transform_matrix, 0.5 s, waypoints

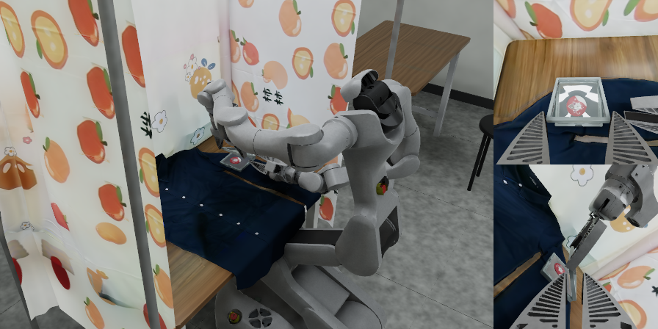R 480 -147 77, 98 -17 -14, 2 -56 83, 28. L 580 -134 77, 1 -36 -93, -100 -2 0, 113. Camera -527 1276 1236, 49 -67 -56, -81 -59 0
right matrix: 0.218 0.017 0.976 0.480 0.813 -0.556 -0.172 -0.147 0.540 0.831 -0.135 0.077; gripper: 0.028
left matrix: 0.015 -1.000 0.009 0.580 -0.932 -0.017 -0.362 -0.134 0.362 -0.003 -0.932 0.077; gripper: 0.113

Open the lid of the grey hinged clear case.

right matrix: 0.228 0.004 0.974 0.486 0.829 -0.525 -0.192 -0.134 0.510 0.851 -0.123 0.072
left matrix: 0.020 -1.000 0.006 0.579 -0.932 -0.021 -0.361 -0.126 0.361 0.002 -0.933 0.073; gripper: 0.120
